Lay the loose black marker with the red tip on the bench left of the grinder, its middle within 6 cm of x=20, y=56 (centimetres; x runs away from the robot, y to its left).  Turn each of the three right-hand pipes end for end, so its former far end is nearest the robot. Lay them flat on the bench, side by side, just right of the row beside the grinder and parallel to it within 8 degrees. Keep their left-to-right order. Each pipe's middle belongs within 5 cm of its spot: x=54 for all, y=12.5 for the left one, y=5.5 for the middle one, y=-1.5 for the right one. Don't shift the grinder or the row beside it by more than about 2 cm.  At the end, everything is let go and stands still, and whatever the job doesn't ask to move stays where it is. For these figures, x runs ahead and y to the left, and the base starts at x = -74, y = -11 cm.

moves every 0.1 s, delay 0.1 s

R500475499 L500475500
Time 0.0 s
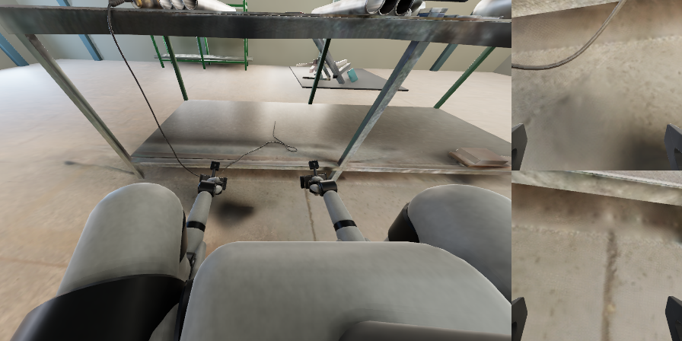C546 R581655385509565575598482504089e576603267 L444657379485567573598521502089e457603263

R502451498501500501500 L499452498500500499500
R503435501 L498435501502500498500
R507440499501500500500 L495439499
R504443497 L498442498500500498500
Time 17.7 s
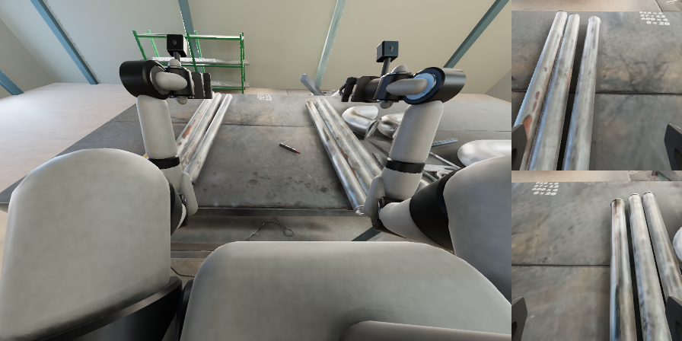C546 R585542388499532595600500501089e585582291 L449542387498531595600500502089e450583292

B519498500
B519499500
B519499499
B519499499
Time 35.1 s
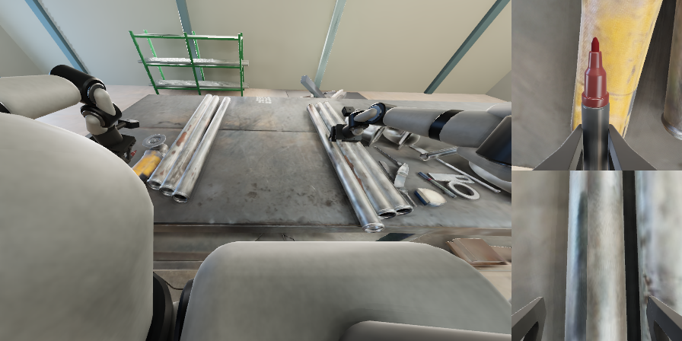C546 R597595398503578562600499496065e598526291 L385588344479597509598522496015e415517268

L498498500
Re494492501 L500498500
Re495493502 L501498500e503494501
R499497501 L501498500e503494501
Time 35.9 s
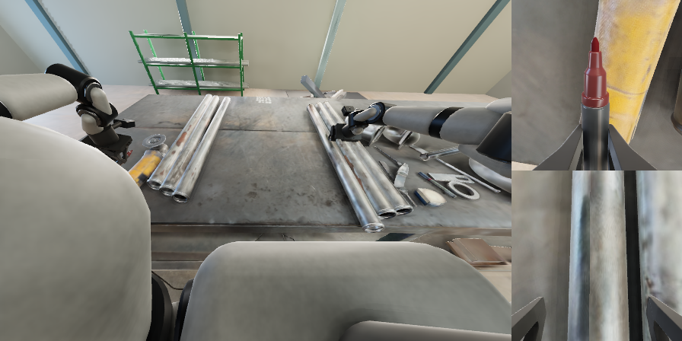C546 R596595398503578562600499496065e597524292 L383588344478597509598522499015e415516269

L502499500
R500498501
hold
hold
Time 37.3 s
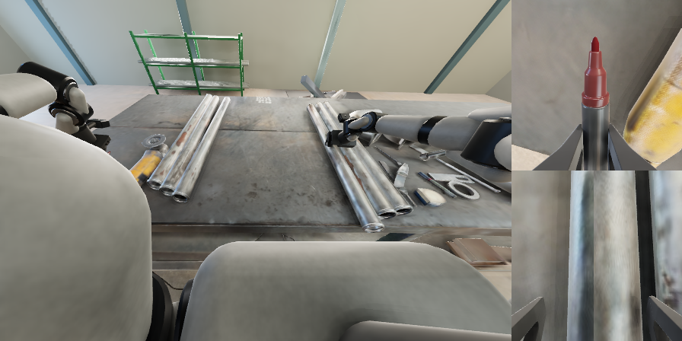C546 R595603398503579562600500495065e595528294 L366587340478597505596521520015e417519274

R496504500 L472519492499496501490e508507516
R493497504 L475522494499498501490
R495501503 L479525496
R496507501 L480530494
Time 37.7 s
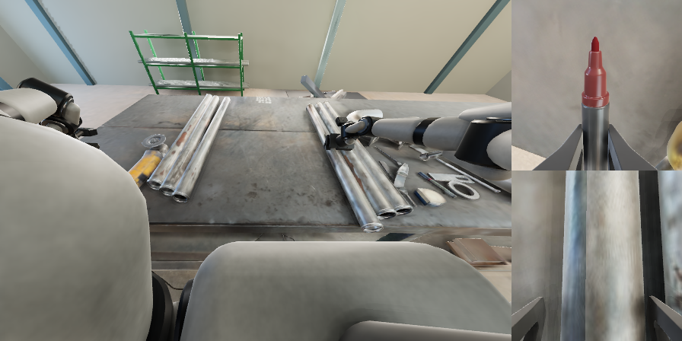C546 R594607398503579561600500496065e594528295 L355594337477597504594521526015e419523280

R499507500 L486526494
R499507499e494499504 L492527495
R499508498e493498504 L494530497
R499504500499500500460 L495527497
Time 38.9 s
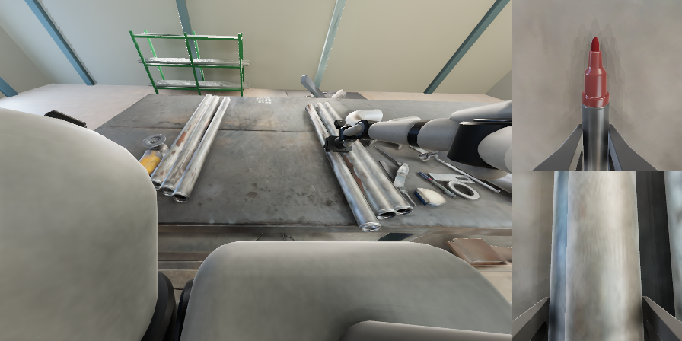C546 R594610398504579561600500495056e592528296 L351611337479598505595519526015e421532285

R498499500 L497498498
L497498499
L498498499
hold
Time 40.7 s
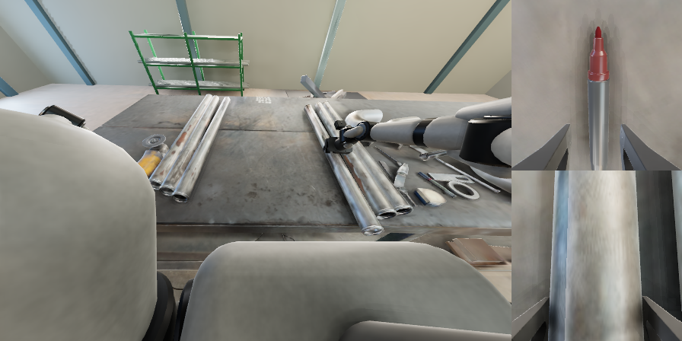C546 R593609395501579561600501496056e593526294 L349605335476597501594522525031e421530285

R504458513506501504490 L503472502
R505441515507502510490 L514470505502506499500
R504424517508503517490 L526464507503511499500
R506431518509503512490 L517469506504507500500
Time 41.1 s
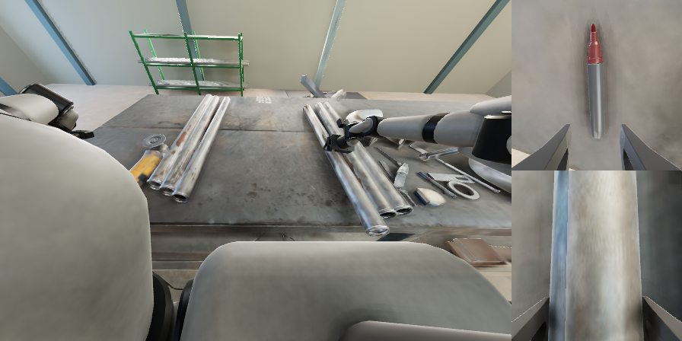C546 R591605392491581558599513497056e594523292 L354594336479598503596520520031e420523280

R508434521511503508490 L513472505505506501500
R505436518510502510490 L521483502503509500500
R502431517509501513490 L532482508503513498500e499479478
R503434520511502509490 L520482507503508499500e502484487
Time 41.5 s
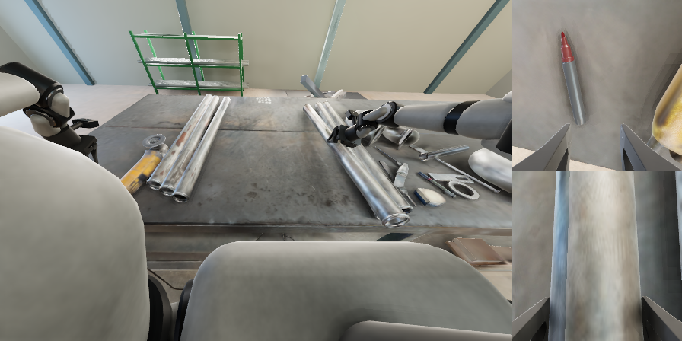C546 R591595392480580557596527496056e596519290 L362585339480597511598519509031e417515270

R499437520512499505490 L519480507504507499500
R493441516511495503490 L526481508504510499500
R487443513510492503490 L532480510504513498500
R487448514510495504490 L520483507504508499500
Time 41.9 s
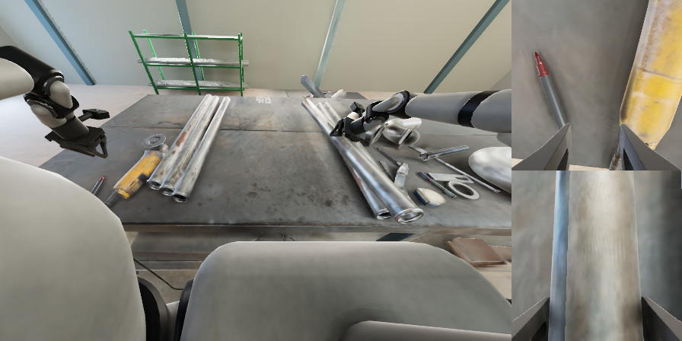C546 R590588392474578557595532500056e597516288 L372579342483597518598518496031e417509264

R485450513511493502490 L521484505503508498500
R485451511511491500490 L527484506503511497500
R483451510511489499490 L534481509503514497500
R487452513510493501490 L521483507503509499500
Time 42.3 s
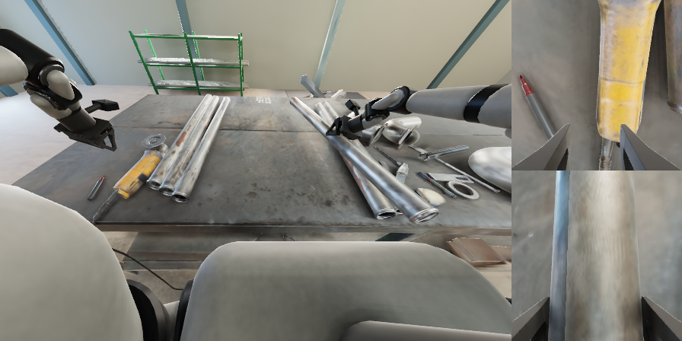C546 R584585390467577554594531513056e597514287 L382573345488596524597516484031e417506260

R485452512510492501490 L521485505502508498500
R484453511511491500490 L526485505502510497500
R479452509511488500490 L534481508503513497500
R482454512511492501490 L522484506503509498500
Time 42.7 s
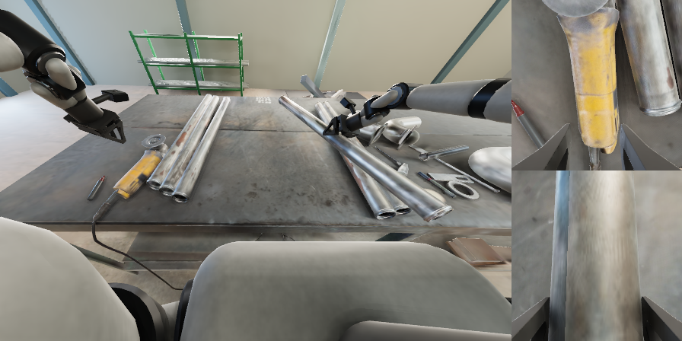C546 R578583388461577550592529526056e597512286 L392567348494596529595515471031e418504256

R482452514511492501490 L521485505502509498500
R483451513512490501490 L526485505502511497500
R479451511512488501490 L534481508502513497500
R480453513511492502490 L523484506502509498500
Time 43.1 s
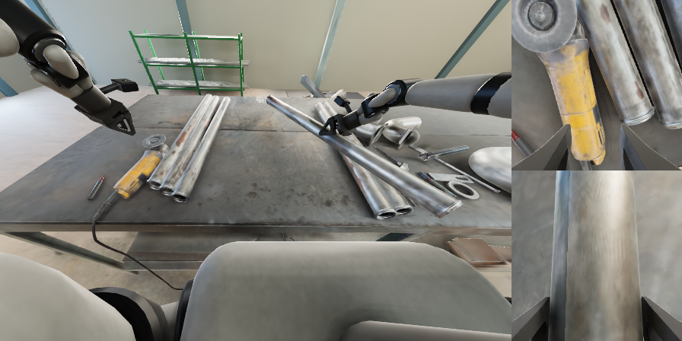C546 R573581385456577546588527539056e596510285 L402561351501594533590513459031e418502254

R479454513511491502490 L522486506502509498540
R479454512512489501490 L530483507502512497540
R476453509512487501490 L536480508502514496533
R479455511511491503490 L523484506502509498514
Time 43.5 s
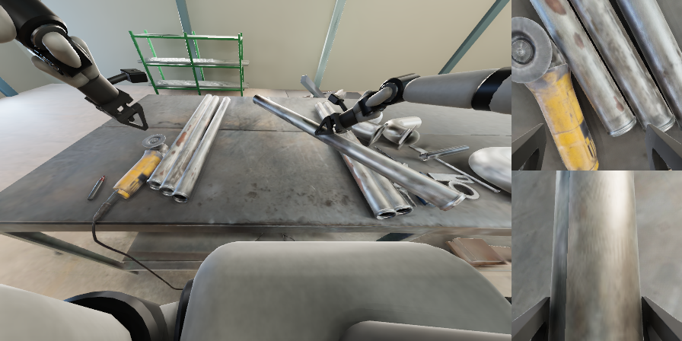C546 R566579384451577541582525552056e595509284 L411556353508593535585512448068e419500253

R478454511511490503490 L526489508502510497505
R477454511512489502490 L533491509502513496500
R474453508512487501490 L539490510502515496500
R469455507511485502490 L540493509501515496500
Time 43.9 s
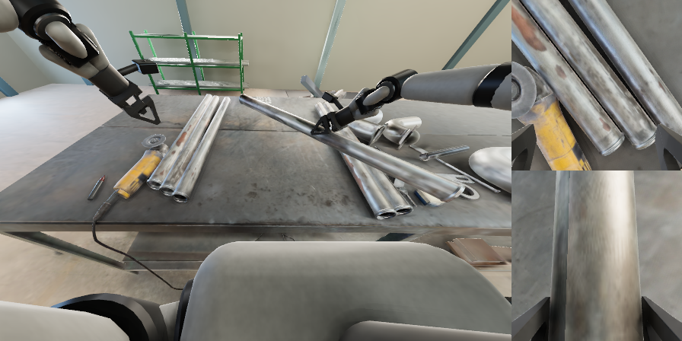C546 R560577381446576536574522564056e595507284 L422552357517592536577510437077e420500253

R467456507511484502490 L539495509501515496500
R469458507511486502490 L538496509502514496500
R469460506510486502490 L538497509501514496500
R470462505510485502490 L540499508500515495500
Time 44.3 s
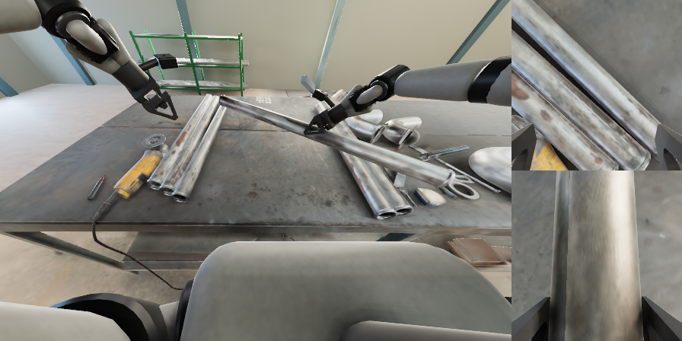C546 R551575379441576527560519578056e593506285 L435550361528589535565510424077e420500256

R472463506510486502490 L540498508500515495500
R471464505510486502490 L538498507500514495500
R470464504510485502490 L538498508500514495500
R470464503509485502490 L537498508500514495500
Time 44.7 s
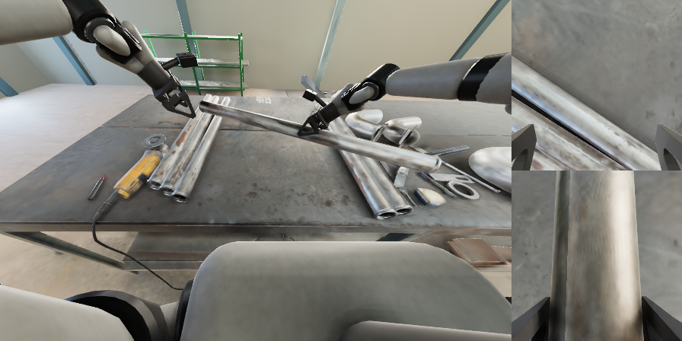C546 R543575376438576518544515589056e591506286 L450550364540587530549507413077e421501262

R468464503509485503490 L536498508499514495500
R468465503510485503490 L535498508499514495500
R469465503510486503490 L535498508499514496500
R469466503509486503490 L536499508499514496500
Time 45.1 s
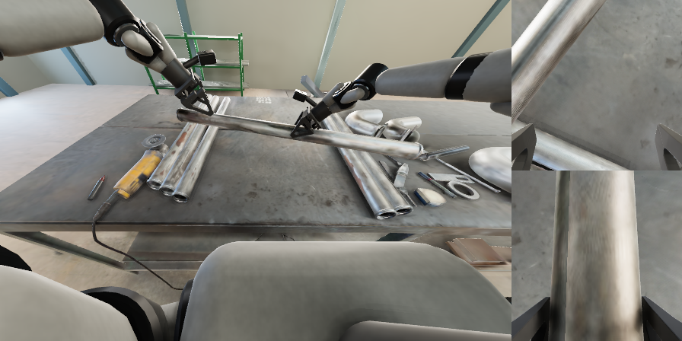C546 R535574373436577508526511596056e589506288 L465549368551584522533505406077e423503269

R470466503509486503490 L536499508499514496500
R471465503509487504490 L533499507499513496500
R478465507508492505490 L521500504499508497500
R483466509507495505490 L516499503498507498500
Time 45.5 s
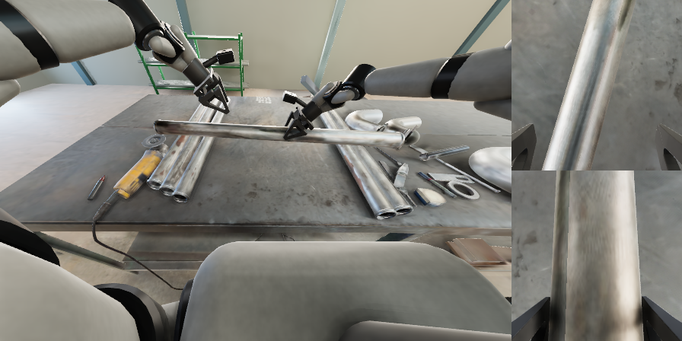C546 R527574370436577499508508599056e587506290 L478549371558581512517503401077e426506277

R487467510507497504490 L516498503498507498500
R489469509507497504490 L517497504499507498500
R488468508506497505490e500495499 L515499502499506499500
R487468508506497505490 L510499502499505499500
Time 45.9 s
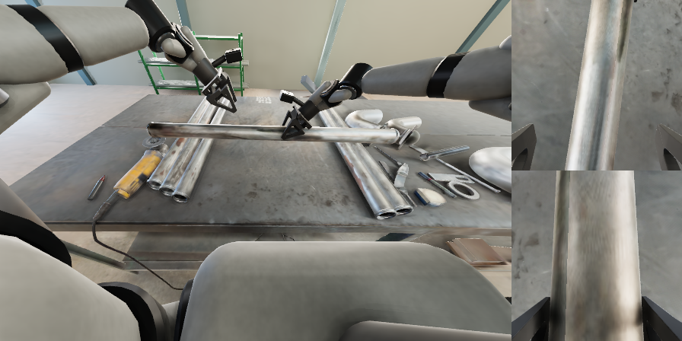C546 R525573370437577497504506600056e586506291 L484549372561579507509502400077e428508282

R488470507505498505490 L509499501499504499500
R490471507505498504490 L508499501499504499500
R489471507505498504490 L508499501499504499500
R488470508506498505490 L507498501499504500500
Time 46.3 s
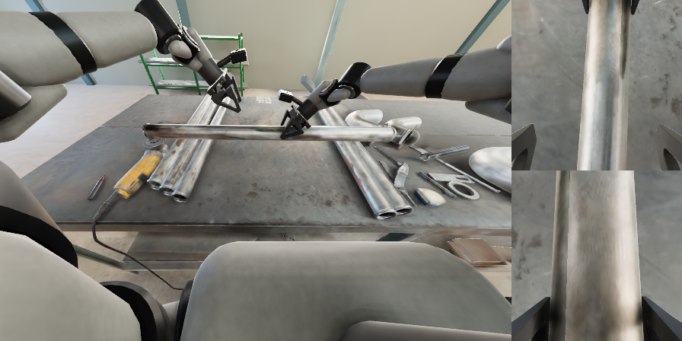C546 R524573370437577496501506600056e586507291 L487549373562578504505501400077e430509284

R488469508506498505490 L506498501499503500500
R489470508505498505490 L504498500
R490470509505499505490 L501498500
R491469509505500505490
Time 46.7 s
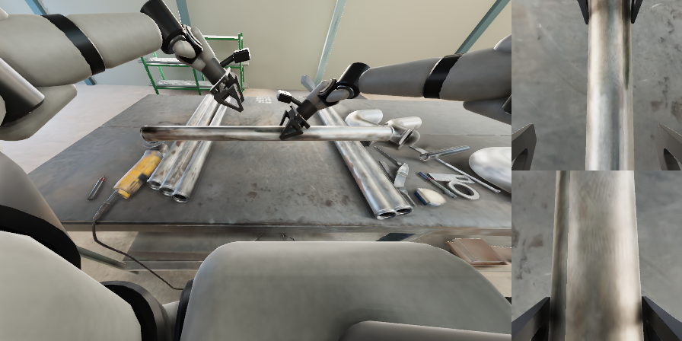C546 R523573369437577495499506600056e586507292 L489549374563578502503501400077e431509286

R491469510506500505490
R493473507505500504490
R496482504503500503490
R500493502
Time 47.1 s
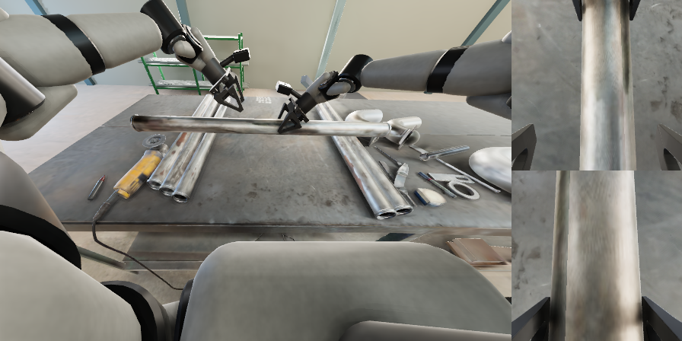C546 R520566371434575497498502600056e585506291 L489549374563578502502500400077e431509286

R502500501
R502500501
hold
hold
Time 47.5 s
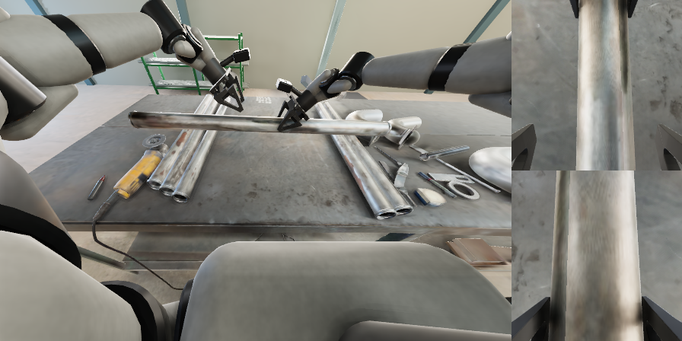C546 R520566371433575498498501600056e585505291 L489549374563578501502500400077e431509286

hold
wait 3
L508511498
L516524496500499502500
L520532494
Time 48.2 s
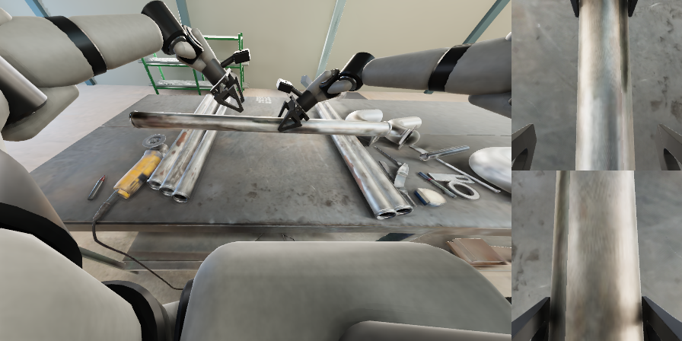C546 R521566371433575498498501600056e585506291 L490550374562578502502501400077e431510286

L520533493499499502500
L512527496
L508523497
L504516498
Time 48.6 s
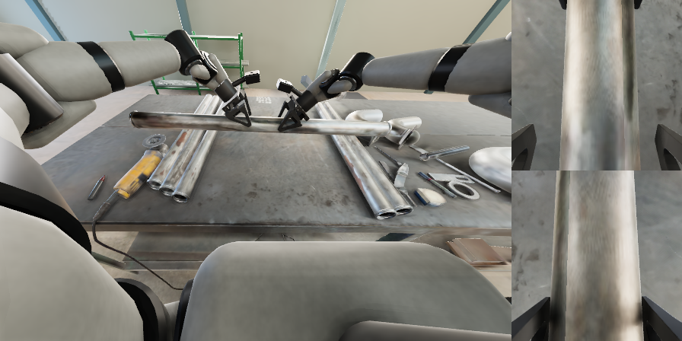C546 R521566371433575498498501600056e585506291 L495562372560580502503501400077e431513288

L503512498
L504505498501500500460
L504502498501500500460
L502501498500500500460
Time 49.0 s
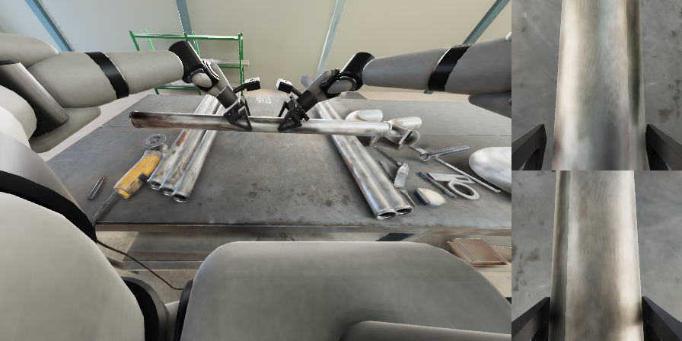C546 R521566372433575498498501600056e585506291 L496565372561580502503500400060e431515288

L501501499500500500460
L501501499500499500460
L501501499500499500460
R499500499 L501499500
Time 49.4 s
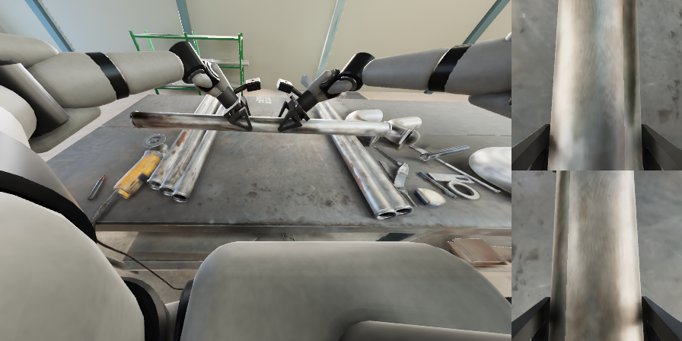C546 R521566372433575498498501600056e585506291 L496566372561579502503500400057e431515288

R499501499 L501496501
R499506500 L501491501501500498490
R500512500 L501485501501500497490
R499513500 L501485500500500497490
R500512500 L503483500500500496490
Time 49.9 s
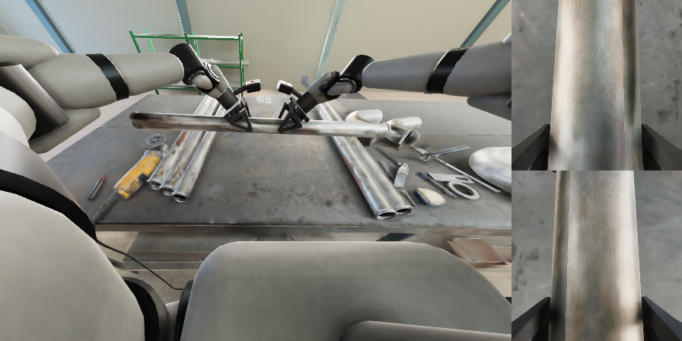C546 R521567371433574498498501600056e586506291 L496566372561579502504500400057e430515288

R501511500 L504483500500500496490
R502511500 L504484500500501497490
R502511500 L505483500501501497490
R502511500 L505483500501501497490
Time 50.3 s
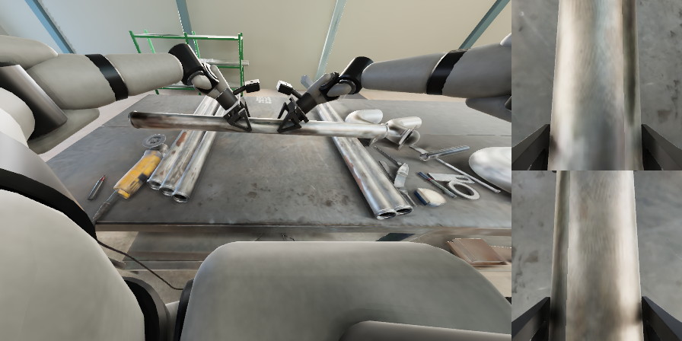C546 R520567371432573498498501600056e586506291 L496566371561579502504499400057e430515288

R503507500500501498520 L505483500501501497490
R505503500499501497521 L505484500501501497490
R510489500499501497519 L505484500501501497490
R517483495497500497500 L504484504503501499490
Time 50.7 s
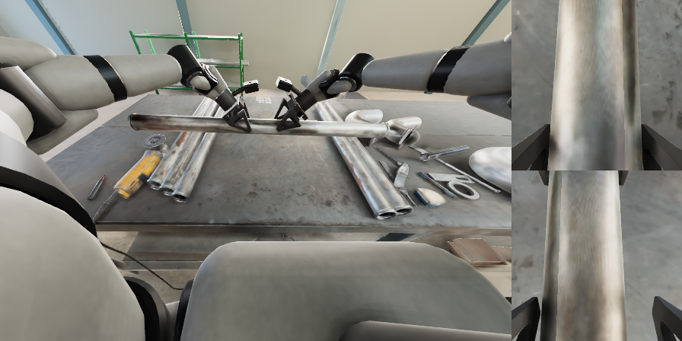C546 R519563373431572501498497600074e586505291 L495567370562578500505497400057e430515287

R521484495496500497500 L504485504503501499490
R527487499495504496500 L496489506502497499490
R528489500494507496500 L489494508501493499490
R523496499494506496500 L489499508500492500490
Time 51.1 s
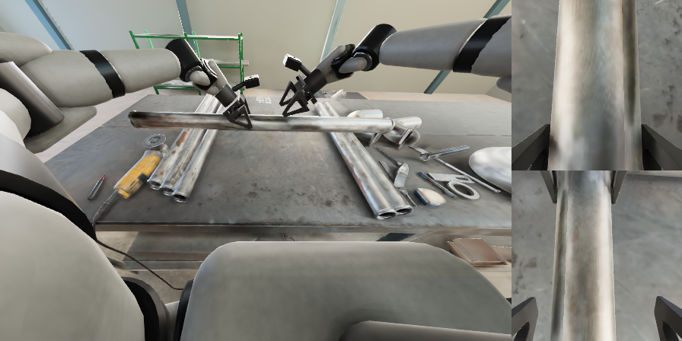C546 R523550374431572503500496600075e586501288 L496563371564577501505498400057e430514287

R526507504493512496500 L476502515500486501490
R531517508492518496500 L467503519498481500490
R536519512492522496500 L461503522498477500490
R539519513492522496500 L457504524499476501490
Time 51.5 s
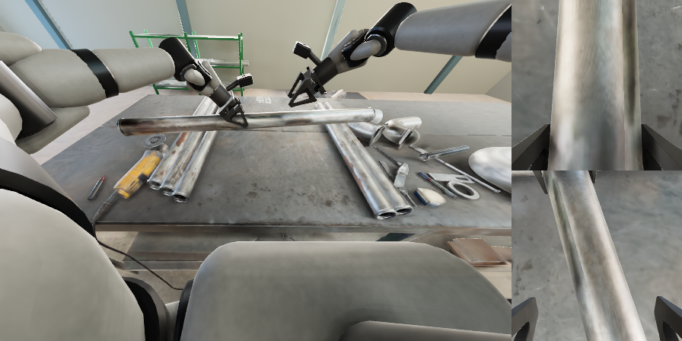C546 R529545378432572512517499599075e586498285 L490564375563577510521495402057e429514286

R536520512493522497500 L457504523499477500490
R535522511492522497500 L461502521498478499490
R536529510491522497500 L464501520499478499490
R536534511492522497500 L463500520499479499490
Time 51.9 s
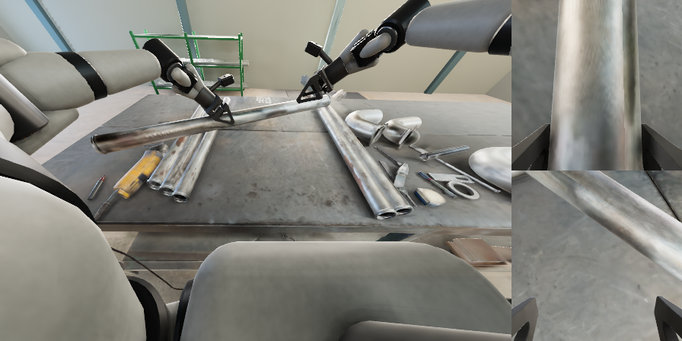C546 R540545385437572529545503589075e587498284 L475566383558577526550491414057e427515285

R534540510492521498500 L462501520500479499490
R535546509491521499500 L461503521500479500490
R536548508491521499490 L462506520502479502490
R534547508491521499490 L463507519503479503490
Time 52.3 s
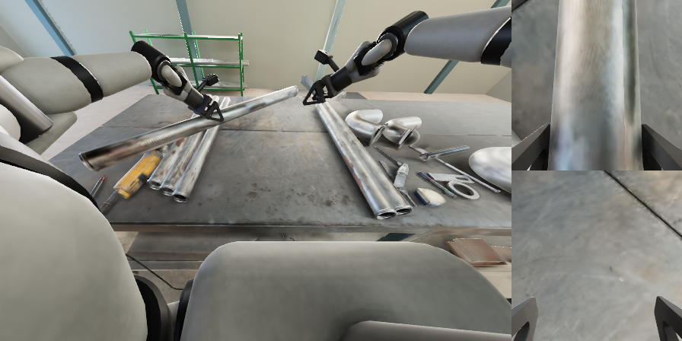C546 R551552392447572545569506572073e588501286 L461568390550576541572489432057e426517285

R533545508491521499495 L465508518503480503490
R532546507491520499500 L464507519503481503490
R528547506491519500500 L463506520503480504490
R528547506491519500500 L463505520503480505490
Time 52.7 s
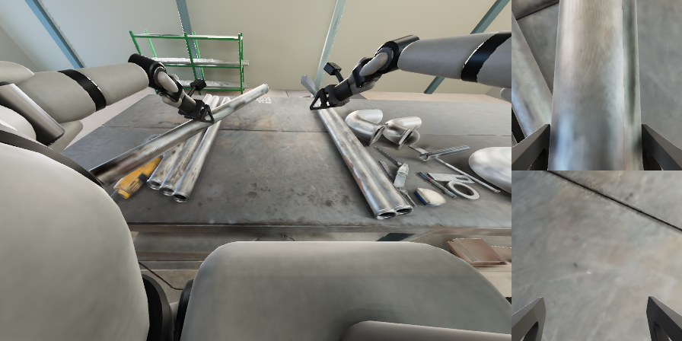C546 R562560400460572556587511548065e588506289 L448574396535577554588491454057e426520287

R529547505492519500500 L464505519503480505490
R527548505492519500500e499524515 L465505519503481505490
R524546504492517500500 L468504518503482505490
R520544501492514500500 L474502516502485504490
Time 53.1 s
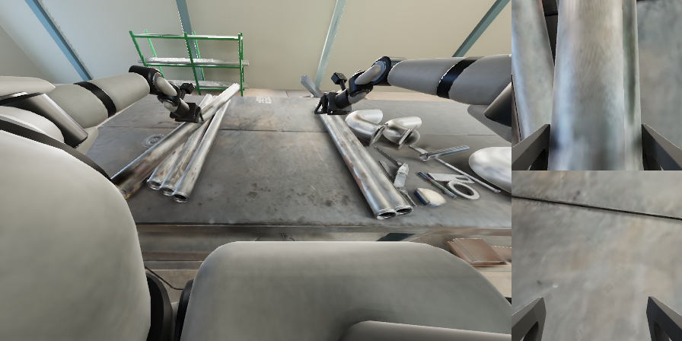C546 R573568407475573564597515520065e587512294 L433579402516577562598496480057e428524291

R515541498493510499500 L479499514502489504490
R508537496494506496500 L487495510502493504490
R503535494495503495500 L492492507503497505490
R500532493495502495500 L493491506503498505490
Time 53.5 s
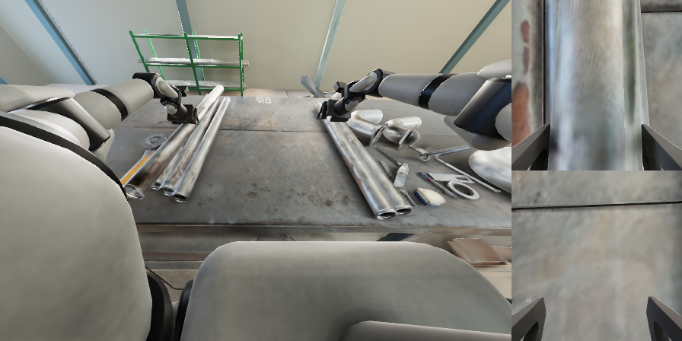C546 R579576409486574565599515504065e585517298 L427582405506577563600496495057e431527294

R502531492495501495500 L493491506503498504490
R501531491495500495500 L492490506503498504490
R501530491495500495500 L489489505503497504490
R501530491494500495500e492504504 L489489506503497505490
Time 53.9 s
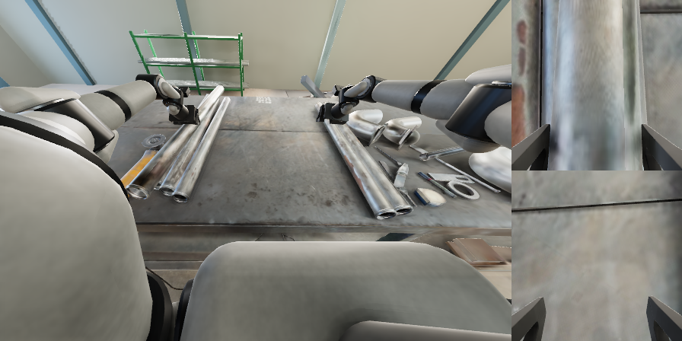C546 R580579410492574566599511499065e585519299 L428583406506577563600496496057e432528295

R500529491494500496500e490503505 L490490506503498505490
R499523492495499497500 L493490505502499505490
R499516493496498497500 L494489505502499504490
R501515493496498497500 L494488504503499505490
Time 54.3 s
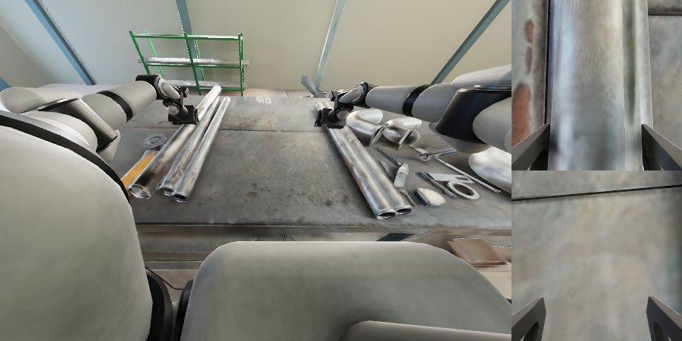C546 R579584409495576565600509497065e582519300 L427583406504577563600496498057e432528295

R502517492496498497500 L493488503503500505490
R501518492496498497500 L492488503503500505490
R502518491496498497500 L495490503502500504490
R500512494497499499500 L498493502
